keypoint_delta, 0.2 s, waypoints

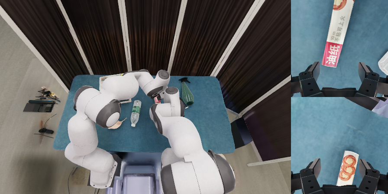R 178 1025 367, 11 97 -20, -91 2 -42, 62. L 90 1044 585, -5 99 12, -91 0 -41, 62. Camera 1187, 0 87 48, 100 0 0

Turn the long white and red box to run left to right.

R478554508498497467478495500 L508539533494500520513500490
